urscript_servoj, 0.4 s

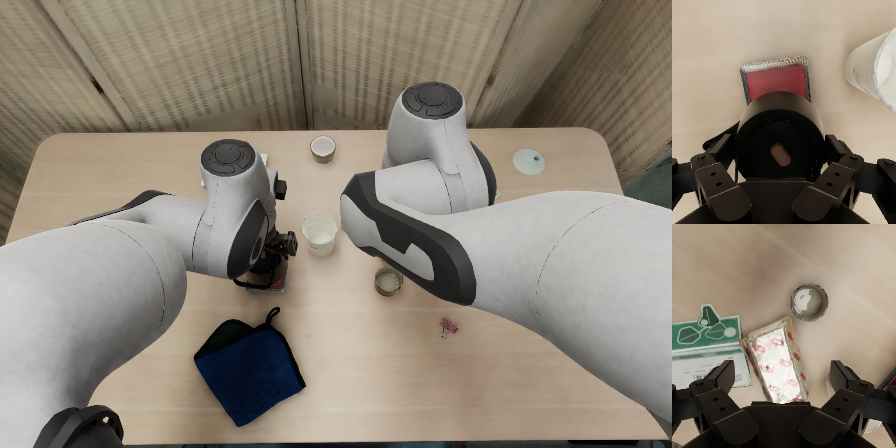R joints 2 7 10 -130 -2 137 118, 522 -144 163, 0 0 -100, -50 87 0, 85. L joints -24 16 8 -132 -2 146 -49, 506 112 86, -1 3 -100, -19 -98 -2, 79. Camera 185 -21 878, 43 -2 -90, -5 -100 0
servoj([0.0361, 0.1284, 0.1682, -2.2628, -0.0298, 2.3887, 2.0568]) # right
rq_move(1) # right
servoj([-0.4173, 0.2716, 0.1388, -2.3040, -0.0310, 2.5560, -0.8467]) # left
rq_move(18) # left

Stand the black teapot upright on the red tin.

servoj([-0.4090, 0.3024, 0.1318, -2.2843, -0.0705, 2.5801, -0.8548]) # left
rq_move(81) # left
